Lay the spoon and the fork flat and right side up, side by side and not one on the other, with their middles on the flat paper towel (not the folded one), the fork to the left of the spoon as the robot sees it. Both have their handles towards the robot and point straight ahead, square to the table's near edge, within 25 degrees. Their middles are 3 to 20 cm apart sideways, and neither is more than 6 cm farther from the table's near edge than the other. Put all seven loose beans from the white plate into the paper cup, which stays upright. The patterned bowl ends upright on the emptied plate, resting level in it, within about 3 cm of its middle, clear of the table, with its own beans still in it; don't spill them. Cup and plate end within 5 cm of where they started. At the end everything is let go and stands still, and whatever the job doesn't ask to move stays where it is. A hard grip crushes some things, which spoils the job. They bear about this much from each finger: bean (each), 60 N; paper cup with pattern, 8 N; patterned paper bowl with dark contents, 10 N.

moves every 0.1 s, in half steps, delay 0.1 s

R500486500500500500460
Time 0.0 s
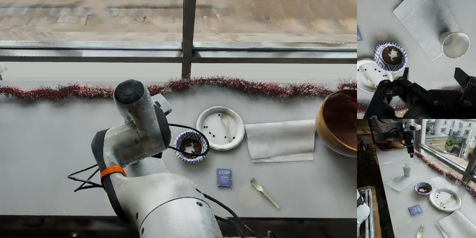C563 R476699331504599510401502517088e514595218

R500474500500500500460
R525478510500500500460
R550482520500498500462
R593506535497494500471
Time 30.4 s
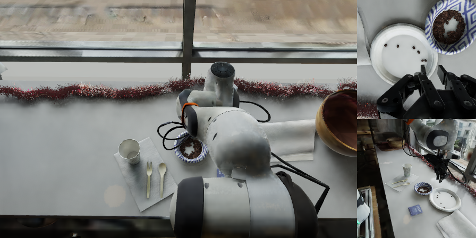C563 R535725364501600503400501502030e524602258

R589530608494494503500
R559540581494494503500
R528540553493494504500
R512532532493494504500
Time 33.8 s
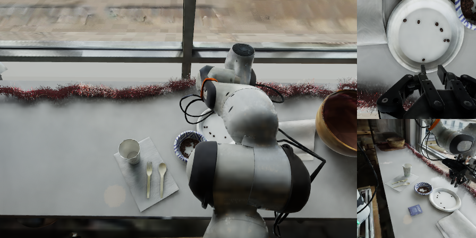C563 R550729380499600500400499500030e531611274

R508488464
R514528429
R519566405
R524602392
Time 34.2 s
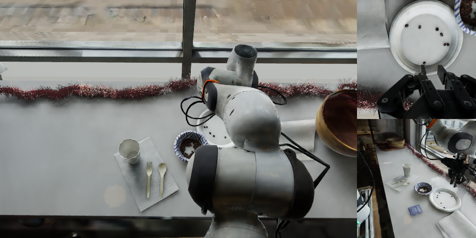C563 R551729375499600499400499500030e531609272

R525624389
R519618408
R512602430
R506578465
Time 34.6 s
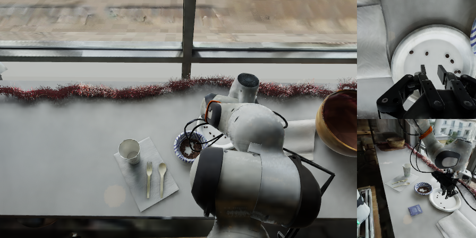C563 R555745359499600498400499500030e532608270

R502564490
R500552508
R501544516
R502536517
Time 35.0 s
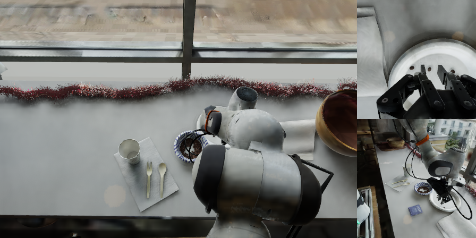C563 R555754354499600498400499500030e533609271

R502530517
R503522519
R503518519
R503514519
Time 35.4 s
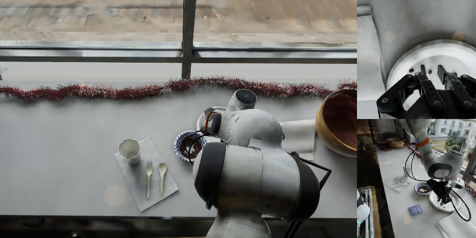C563 R555756354499600498400499500030e534610273

R503514519
R503514519
R503514519
R502512517
R502510514
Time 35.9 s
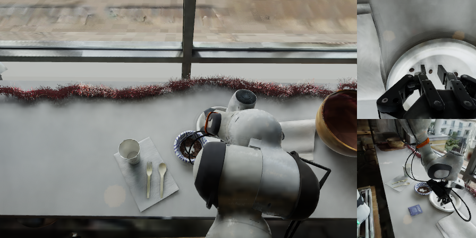C563 R555757354500600499400500500030e534611273

R501506513
R500502508
R498500504
hold
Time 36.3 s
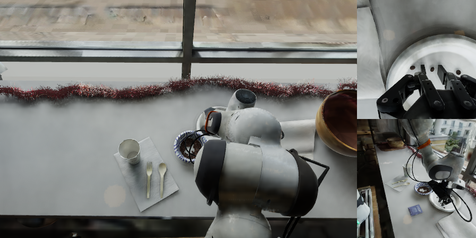C563 R556758356500600500400500500030e534612275

hold
R497500497
R497500497
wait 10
R499500496500500500470
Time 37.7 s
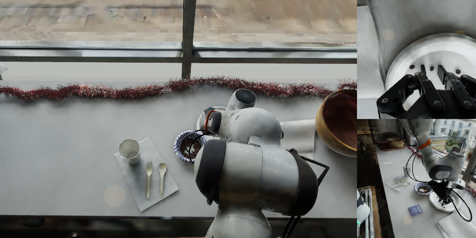C563 R556758357500600500400500500030e534612275

R499502496500500500470
R499502496500500500472
R496502496499498499481
R495502497499498499490
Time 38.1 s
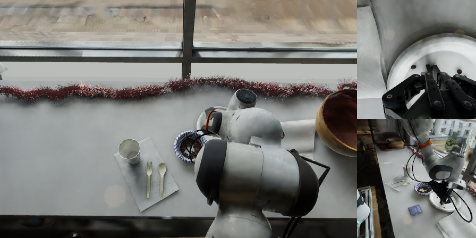C563 R556758356500600500400500500008e534612275

R495502497499498499495
R496502498499498499495
R496502498499498499495
R497502497
R497502497
R497490497
R497476497
R471454491
R447432486
R408406478
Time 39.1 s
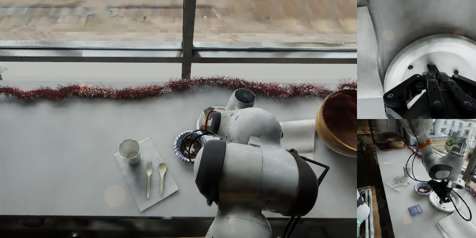C563 R554757356499600499400499499005e533611274

R377388468
R354380459
R344382452503504497495
R344388449503506495495
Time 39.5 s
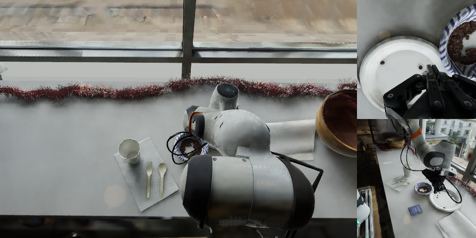C563 R534746354498600498400498497005e527605265

R346394447503506495495
R347402449502506496495
R347408452503506497495
R344416454503506497495
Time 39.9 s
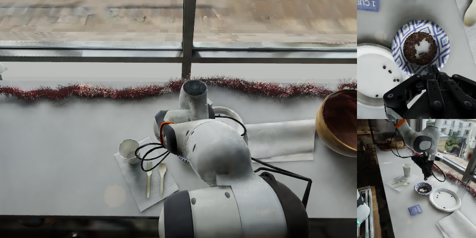C563 R508733347499600498400499497005e519599253

R341422457504508499495
R335432457504508499495
R334440458503508500495
R334458461501508499495
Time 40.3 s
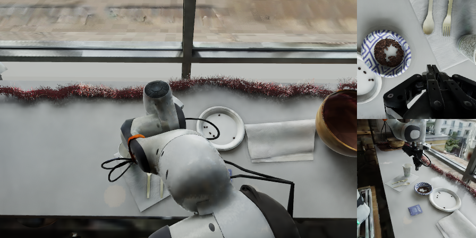C563 R482725340500600499400500496005e514597245

R332472468500508500495
R358504479500508500495
R383536492500506500495
R430564509500506500495
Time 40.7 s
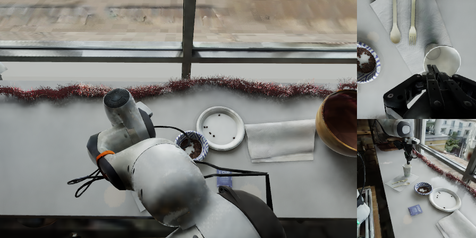C563 R457723331500600500400500497005e510597244

R462580523503506500495
R483572532503506500495
R490556531503506500495
R493532531504506502495
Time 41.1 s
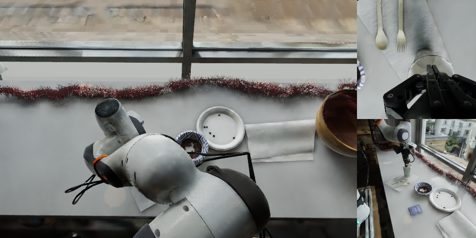C563 R451734329500600498400500497006e508600252

R494512532506506500495
R495498534506506500495
R497492532506504500495
R495490531506504500495
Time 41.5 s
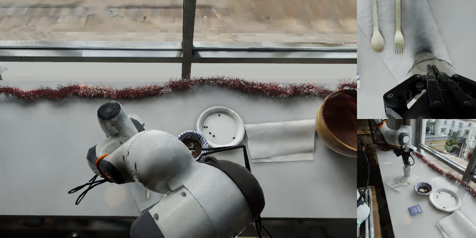C563 R450738329500600497400500498006e508601256

R497492530506504500495
R497492530506504500495
R499494525506504500495
R498496515
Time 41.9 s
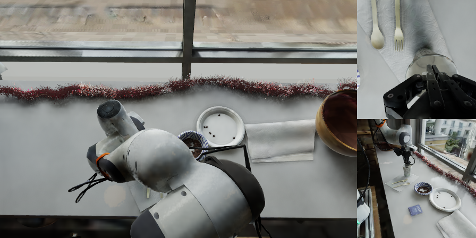C563 R450737332500600499400500499006e508601256

R497500508
hold
hold
hold
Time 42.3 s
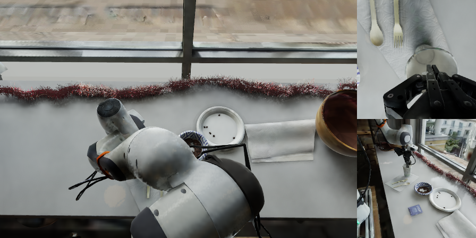C563 R450737333500600500400500500006e508602257

hold
hold
hold
R501498499500500500521
R501498499500500500521
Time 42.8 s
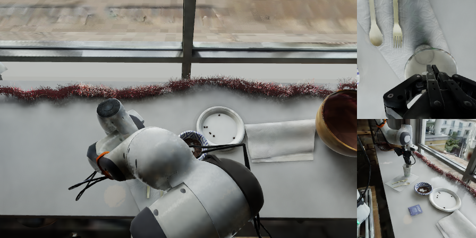C563 R450737333500600500400500500006e507602257

R501486499500500500520
R501474499500500500512
R510446502
R518422502
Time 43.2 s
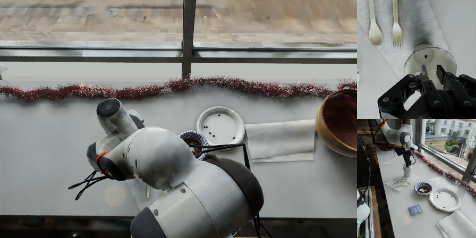C563 R450736334500600501400500500026e508602257

R557420516
R593426529
R638454549
R664480560
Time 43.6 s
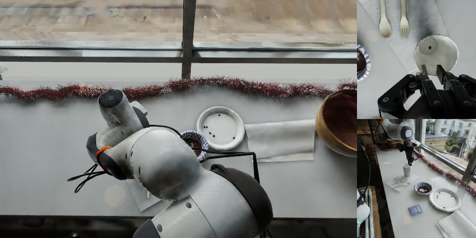C563 R456727339500600502400500501026e510600252

R675506564493498501500
R671520562493498501500
R664532563493496504500
R653540569494496505500
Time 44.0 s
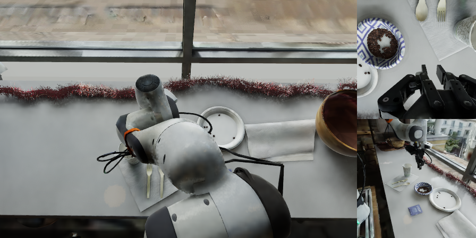C563 R483727350502600502400502502026e515600253

R650546578496496504500
R648552585497496505500
R648558588498496504500
R651562591498494504500
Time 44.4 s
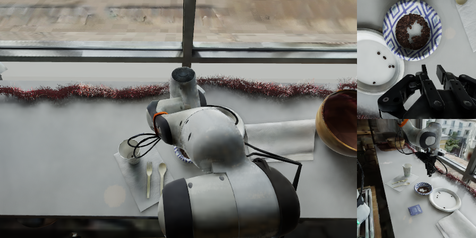C563 R508732361502600501400502502026e520603261

R652566592498494504500
R652570595498494504500
R644572592500494503500
R634572587
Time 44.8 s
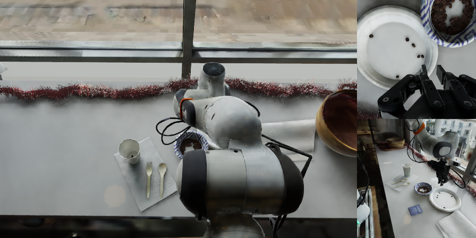C563 R532741372501600500400501502026e527610273

R606568574
R583560563
R550554547
R527546533
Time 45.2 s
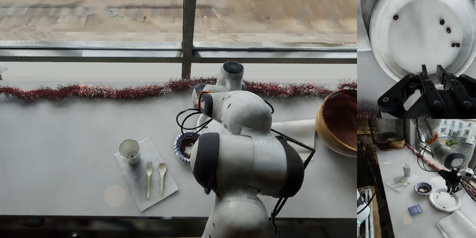C563 R549751381501600500400501501026e533619283

R510538523
R503530516
R502520511
R502514509
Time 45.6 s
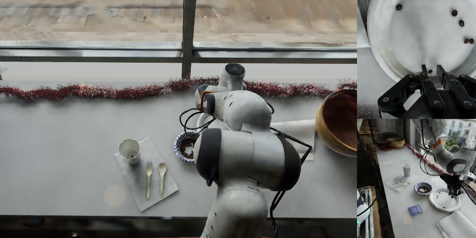C563 R551757383501600499400501501026e535624287

R502506509
R503502506
R503500506
R503500506
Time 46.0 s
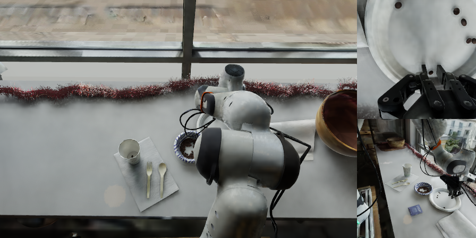C563 R551758383501600499400501501026e535625288

R503500506
R503500506
R503502503
hold
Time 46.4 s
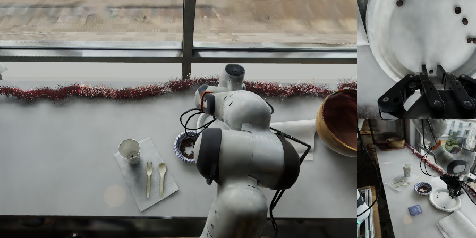C563 R551758384501600500400501499026e536625288

hold
R496500501
R496500501
R496500501
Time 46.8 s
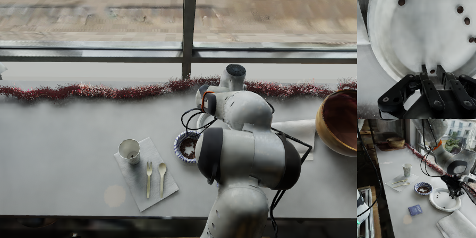C563 R551758384500600500400500499026e536625288

hold
hold
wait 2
R499500499500502500474
R499502499500502500474
